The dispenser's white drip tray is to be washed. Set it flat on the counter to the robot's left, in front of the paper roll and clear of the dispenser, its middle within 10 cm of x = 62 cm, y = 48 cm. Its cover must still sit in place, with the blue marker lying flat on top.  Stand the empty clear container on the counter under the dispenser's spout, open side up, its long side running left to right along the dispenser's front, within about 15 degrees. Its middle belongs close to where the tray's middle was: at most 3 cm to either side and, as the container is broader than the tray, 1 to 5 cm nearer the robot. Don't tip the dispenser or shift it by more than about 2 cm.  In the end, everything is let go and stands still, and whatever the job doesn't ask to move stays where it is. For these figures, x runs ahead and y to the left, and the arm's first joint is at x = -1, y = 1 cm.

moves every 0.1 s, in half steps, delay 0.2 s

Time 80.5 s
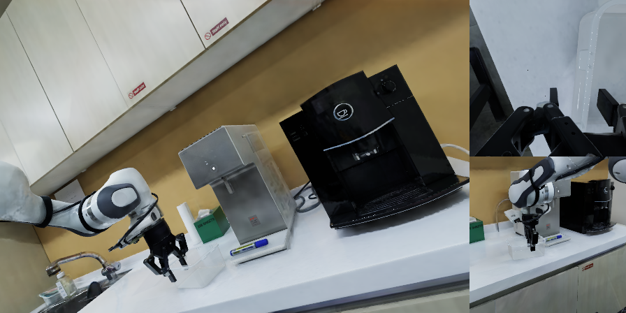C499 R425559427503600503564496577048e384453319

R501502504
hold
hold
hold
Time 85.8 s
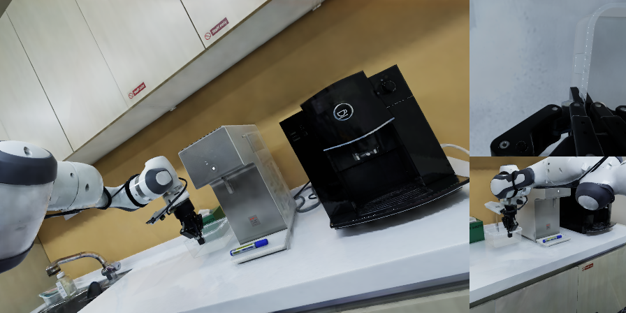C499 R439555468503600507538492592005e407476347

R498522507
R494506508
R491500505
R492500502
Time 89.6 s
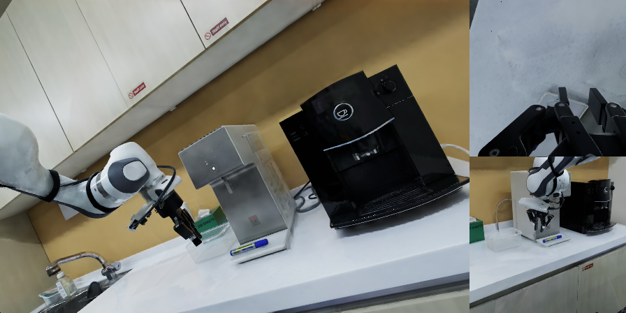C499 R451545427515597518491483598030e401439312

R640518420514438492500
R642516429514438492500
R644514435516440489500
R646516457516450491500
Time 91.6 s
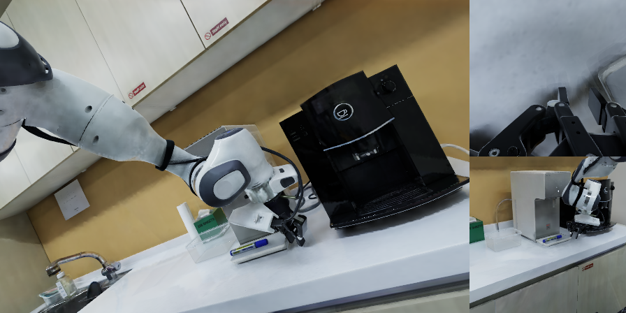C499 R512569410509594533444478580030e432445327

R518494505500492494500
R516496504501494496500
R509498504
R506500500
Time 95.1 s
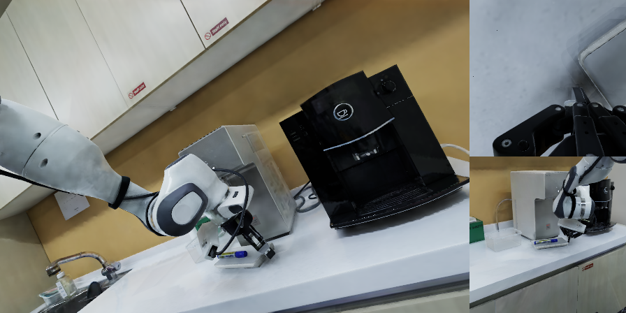C499 R493569408526593526483478596000e412444324

R491496498
R496496499
hold
hold
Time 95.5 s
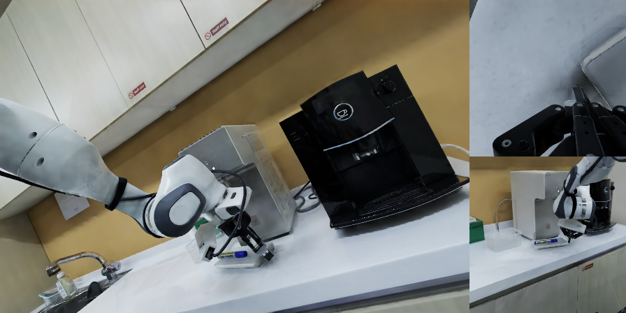C499 R492569407525593525483478596000e411443323

hold
hold
hold
hold
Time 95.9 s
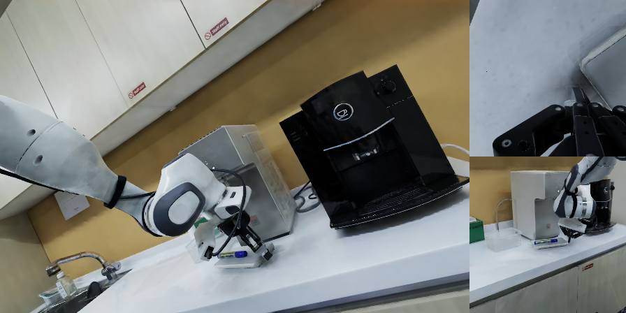C499 R491568407524593526483478596000e412443322

R522500488495498491540
R539498475493496483540
R564500482488494470540
R580504496484492459540
R591510529482492449540
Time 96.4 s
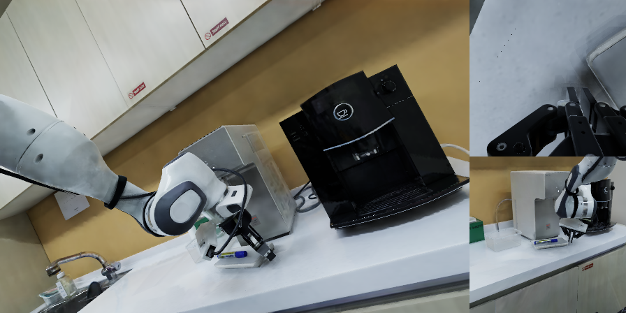C499 R494568405526593524482480596016e411443323

R595514559480492443539
R572514580484494449530
R548514590488494456521
R505512594493496467512
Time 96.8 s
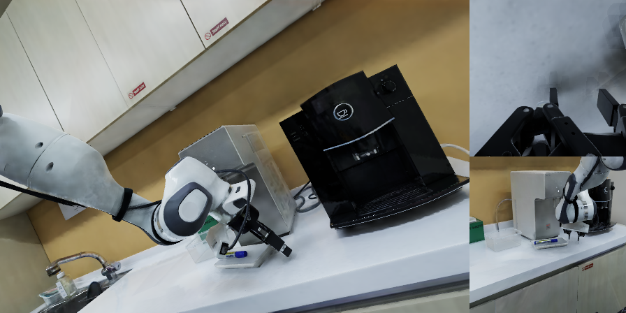C499 R504568406541589519475491596053e407450329

R473508590496498478500
R452504580496500487500
R441502570497500490500
R439500556498500492500
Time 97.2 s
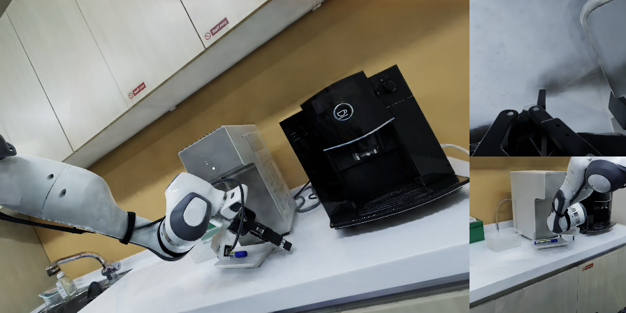C499 R503570417552584517471498596070e398462336

R437502542498500494500
R436504532498500494500
R435506526
R430506526
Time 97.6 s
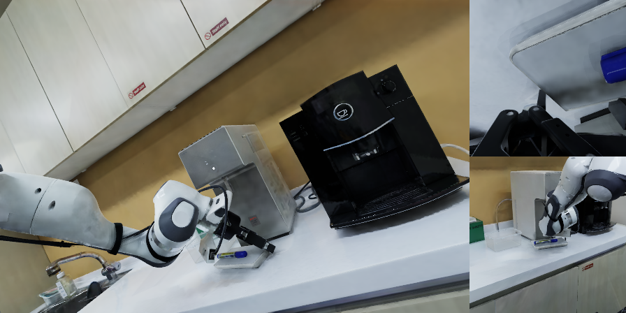C499 R493570424553583517470499596070e390466335

R426508527498500499500
R425508529498498501500
R426508531497498503500
R426506531495498505500
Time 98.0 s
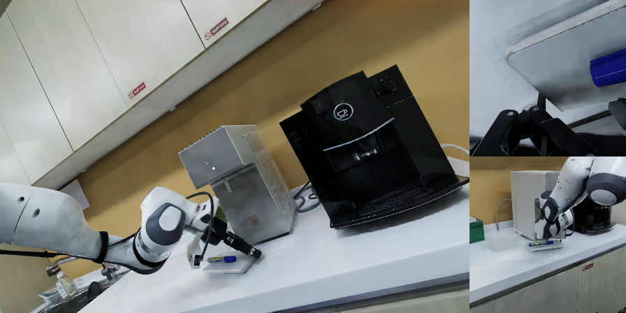C499 R482570426552584517470499595070e385467332

R424506533495498505500
R422504534495496505500
R418504535498496507500
R415506538498496507500
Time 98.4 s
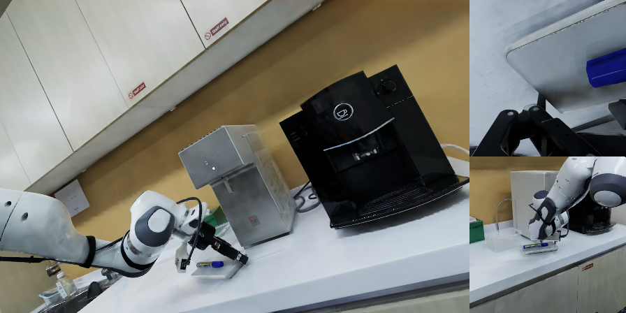C499 R471570429549585517468500595070e381467330

R413508539497496505500
R410510542497496505500
R408512544497494505500
R409514546497494505500
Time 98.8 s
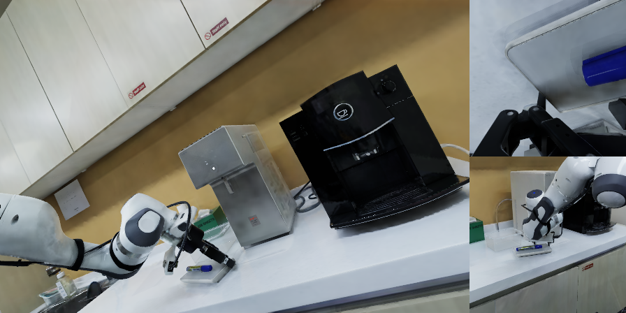C499 R460570433547587517466500594070e379467328

R411516545497494505500
R411516547499494502500
R411516547
R410516548500494500500
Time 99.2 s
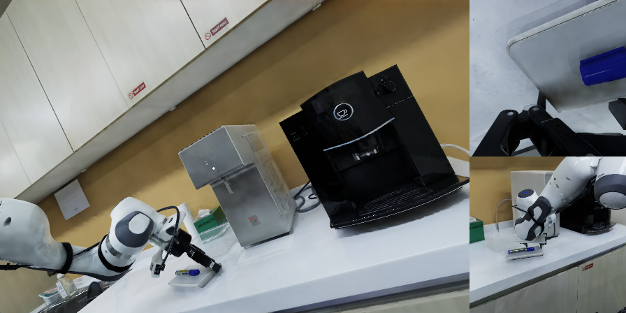C499 R448570438543588518462500593070e377467327

R410518550499492498500
R410520550499492498500
R410520550497492497500
R410522550497492497500
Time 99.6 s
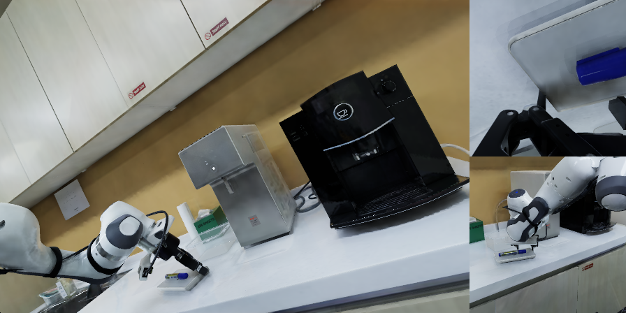C499 R436569444541589520459499591070e376468326

R410522550499492496500
R411522552499492496500
R410524550499492496500
R408524550499492498500
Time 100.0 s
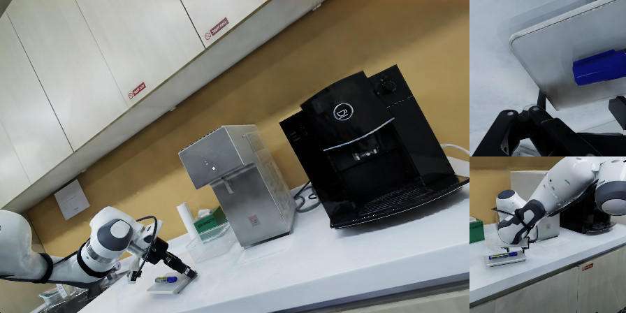C499 R424569450541589522454499589070e374471327

R408526550499492498500
R408526550498492499500
R410528550498492499500
R418526548498494499500
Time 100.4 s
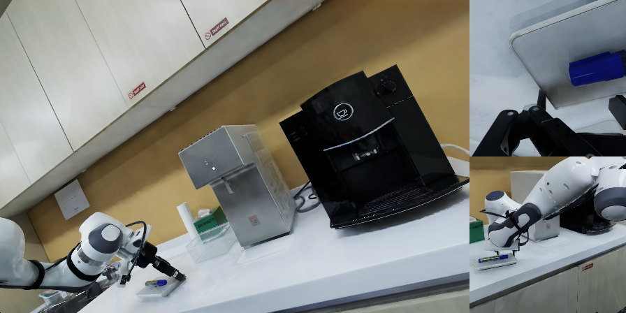C499 R412569455540589524450499587070e373474327

R428526547498494499500
R464524535
R494522524
R507524517
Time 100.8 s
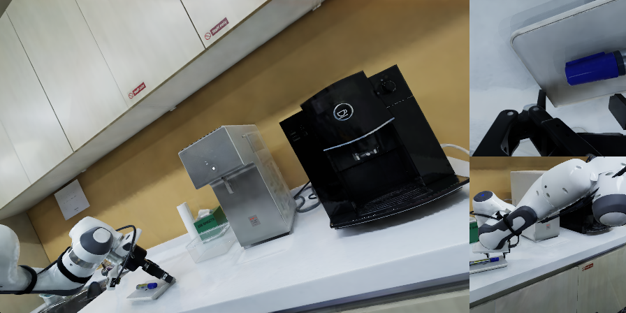C499 R401568460539588525447499585070e372477329

R503526512
R493528510
R484528509
R481528507
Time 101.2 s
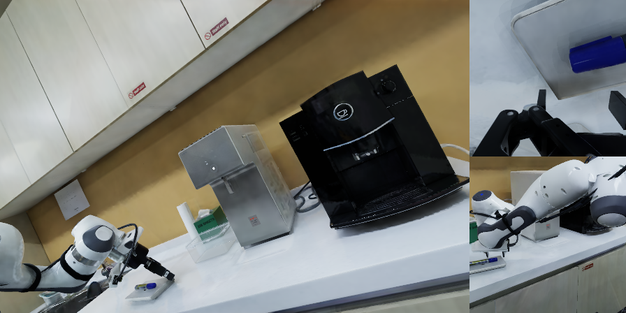C499 R404567461540588525448499585070e373478330

R481528507
R488526508
R496518507
R500510506
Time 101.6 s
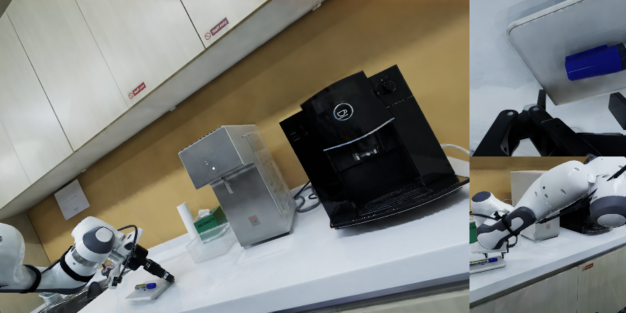C499 R402569462539588525447500585070e373478330

R501504504
hold
R498496499
R497496497
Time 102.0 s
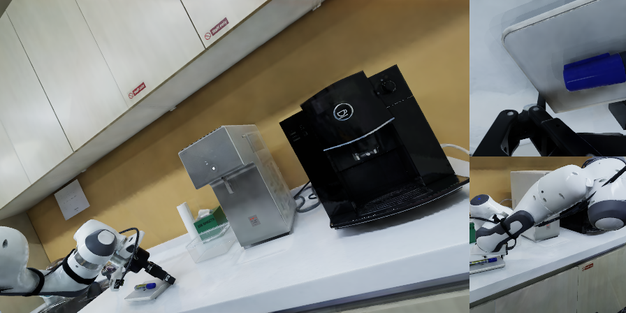C499 R402571463540588524447501585070e374480332

R497498497
R497498497
R499498496
R499498496
R499498496
R499498496
R499498496
R499498496
R499498496
R499498496
R499498496
R499498496
R499500496
R499502496
R501502496
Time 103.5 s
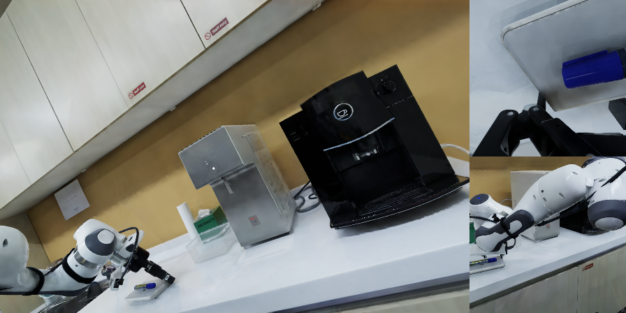C499 R402571463540588525447500585070e374480332

R501502496
R505490496
R512478499
R523434502
R535392505
R552376506500512506500
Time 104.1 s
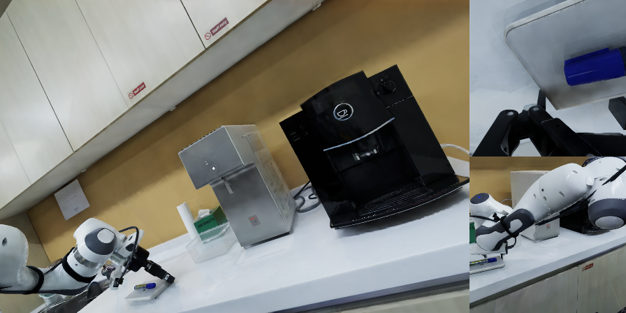C499 R402570463539589525447500585070e374479331

R564376505500524515500
R588398511504550528500
R606420522507570542500
R617442532510584549500
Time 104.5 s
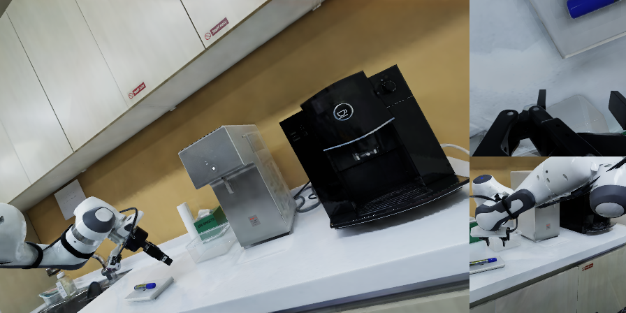C499 R409554463537590522456497590070e378472331

R621454539511590553500
R607466541511586549500
R590470541510578545500
R562478537508560535500
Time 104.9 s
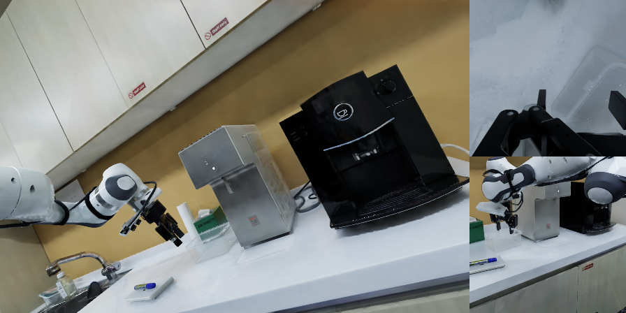C499 R427544463521597513499487599070e391467337

R538486533506546528500
R514494527504528515500
R500500523502516508500
R493504521501506502500
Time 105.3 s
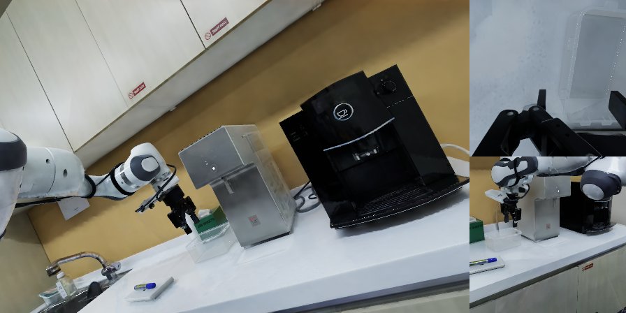C499 R439540466507599512532487594070e403467342

R493506519
R498506517
R504506515
R508508514
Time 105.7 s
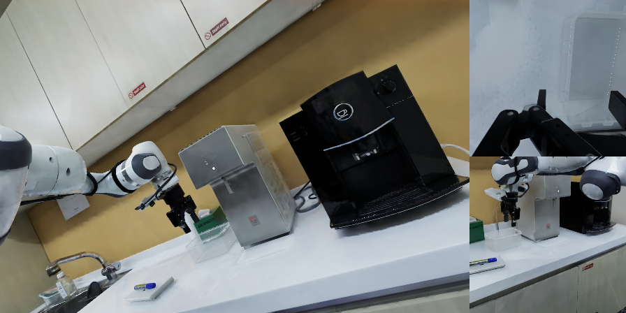C499 R438539467504599512536487592070e405468342

R508508512
R507508510
R502506508
R499502504
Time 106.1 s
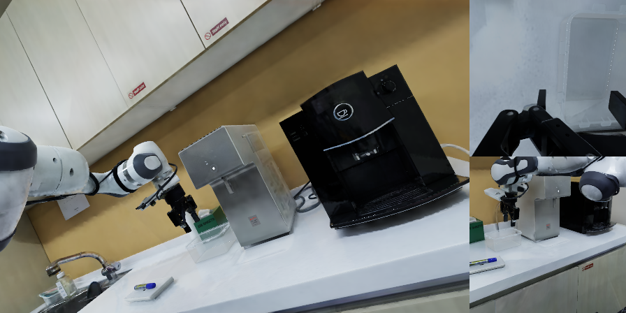C499 R439539468505599512537487592070e406469343

hold
R498496499
R499496496
R501498496
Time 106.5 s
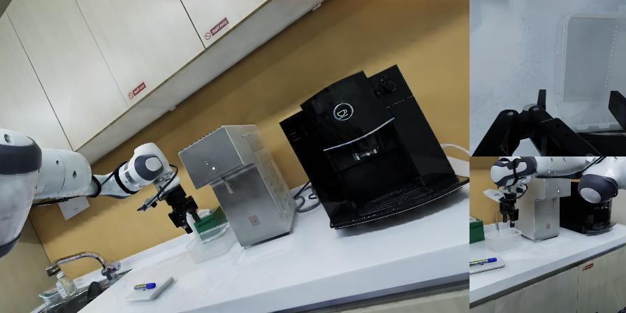C499 R439540469505599512536487592070e406470344

R501498496
R501498496
R501498496
R501498496
R501498496
R501498496
R499498496
R499500496
R499500496
R499500496
R497516497495502504478
R495532497491502505478
R496552501487502506481
R498570509487500506491
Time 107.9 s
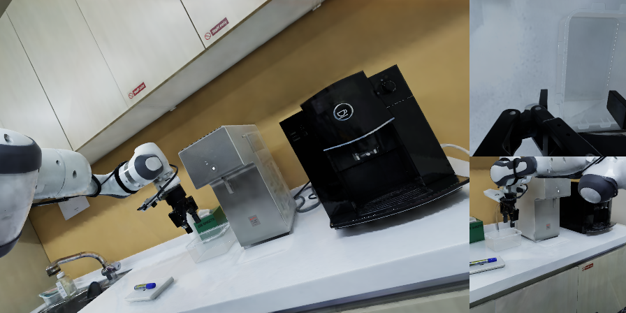C499 R439541468505599511537488592062e406471344

R502584516492500502500
R506594521
R506586521
R503574526
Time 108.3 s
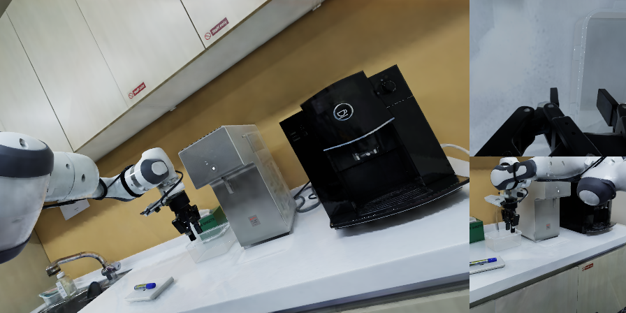C499 R438549466500600504538496592047e408473346

R504550528505500496500
R506530528505500496500
R507514525505500496500
R507508525505500496500
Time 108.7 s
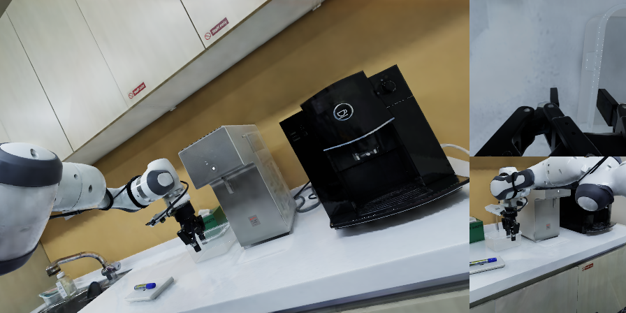C499 R438558465500600502538498592047e408477348

R507508525505500496500
R507508525505500496500
R506510523
R507510517
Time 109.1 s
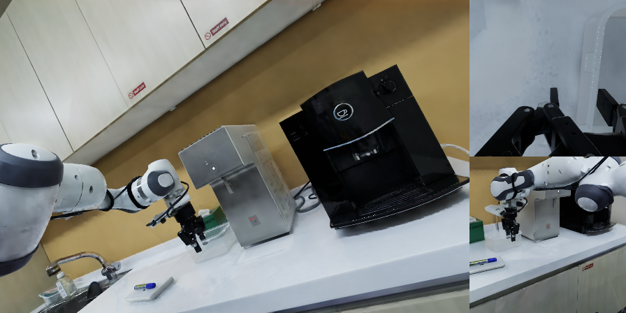C499 R438559466501600503538497592047e408478348

R505508509
R502504506
hold
hold
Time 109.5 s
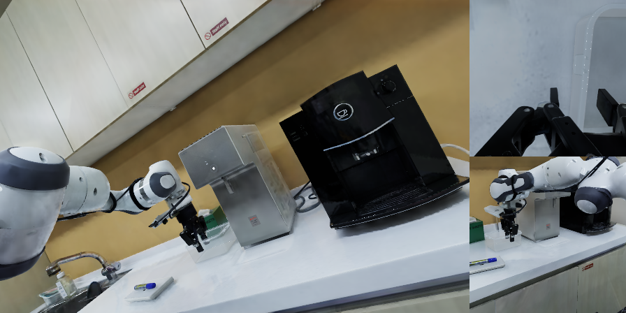C499 R439560469502600504538495592047e410480349

R499496496
R501498496
R503498495
R503498495
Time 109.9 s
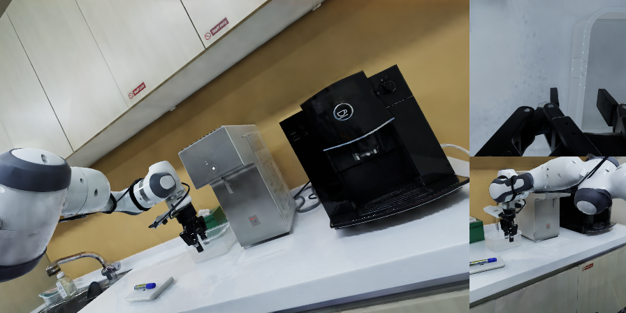C499 R438560469502600505538495592047e410481349

R501498496
R500498494
R500498494
R500498494
R500498494
R500498494
R500498494
R500498494
R500498494
R498498494500500500460
R499498496500500500460
R497498497500498500460
R495500497500498500465
R496500499500498500475
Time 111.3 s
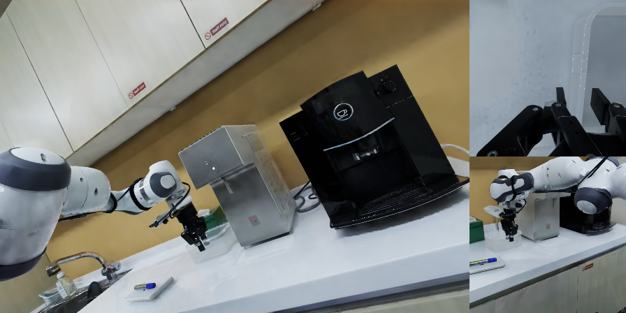C499 R439560469502600504538495592030e410480349

R498502501500498500484
R500502500500498500494
R501502502500500500495
R501502502500500500495
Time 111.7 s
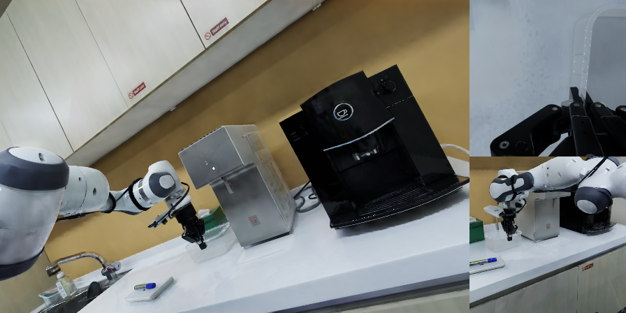C499 R438560468502600504538495592005e409479349

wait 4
R501488496
R501474487
R490462443
R477452401
R462458357
R452466327
R453480308
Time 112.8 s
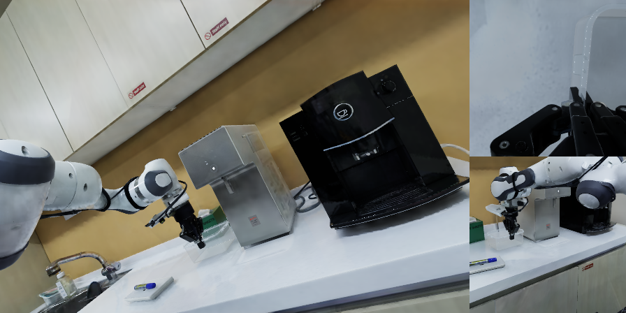C499 R438557463504600504538495592005e405473345

R464492296500502506495
R506500312500502508495
R541498335503502510495
R593492370505502509495
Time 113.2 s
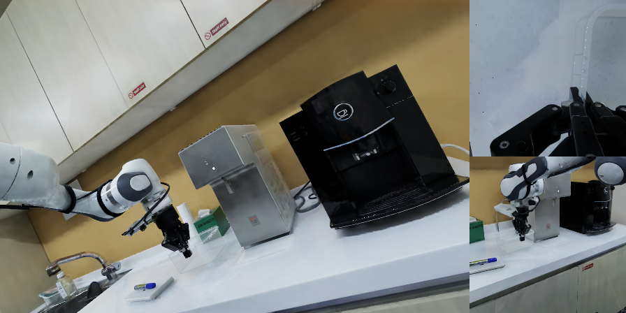C499 R431554440506600503537495593005e395454328

R629486398507502509495
R654482420507502509495
R664480434508502506495
R664482448508502506495
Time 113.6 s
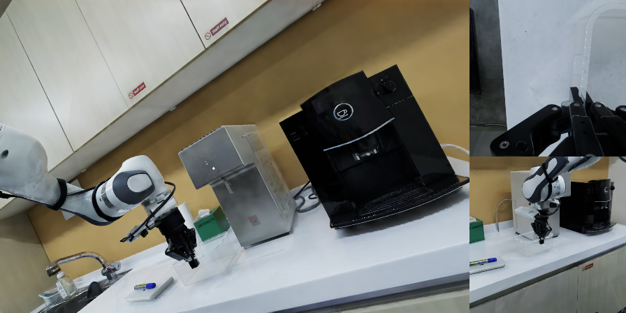C499 R443556420504600501537497593005e399443317

R663484459507504504495
R634488475509504502495
R607494489508504500495
R568498504508502500495
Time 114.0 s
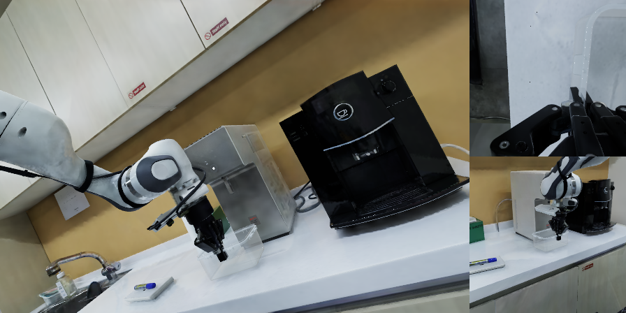C499 R466557409502600501537498593005e408439316

R543500513508502500495
R528498519508504500495
R524498520508504500495
R524500518508506500495
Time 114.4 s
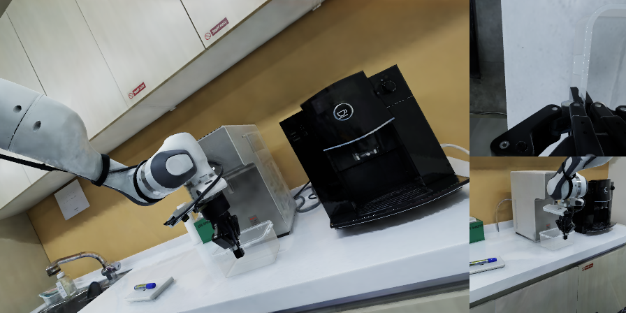C499 R475559406502600501536498593005e412439318

R524502518506506500495
R523500516506506500495
R523500516506506500495
R525498516506506500495
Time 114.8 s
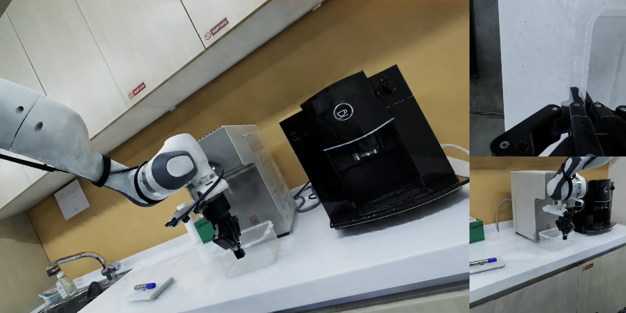C499 R475560407502600502536498593005e412440318

R525498516506506500495
R523498514506506500495
R523498514506506500495
R523498514506506500495
R523498514506506500495
R523492514506506500495
R523486514506506500495
R523484514506506500495
R520480513504504501495
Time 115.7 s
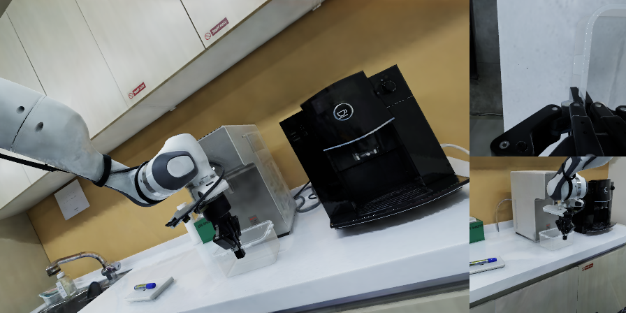C499 R475560407502600502536497593005e413440318

R520480513504504501495
R520480513504504501495
R520484513504504501495
R518486514504504501495
R516490514
R514494515
R513496515
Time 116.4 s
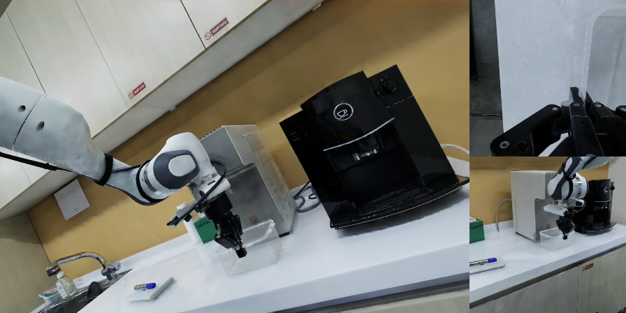C499 R476559407501600503537497593005e413440318

R513500515
R510500514
R510500514
R510500514
